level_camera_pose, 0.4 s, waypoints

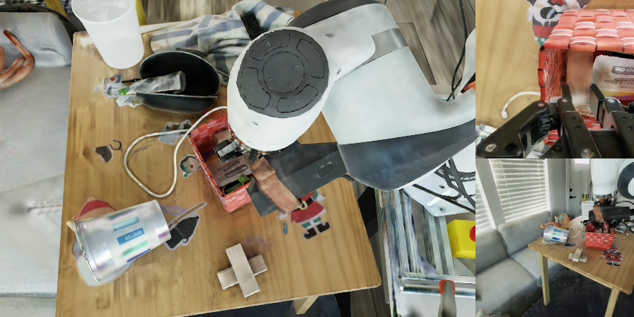R 29 557 309, -2 94 34, -88 14 -46, 24. Camera 625, 0 89 45, 100 0 0
R507639327498594534412514454024

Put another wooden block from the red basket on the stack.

R507618329501598519411510455000
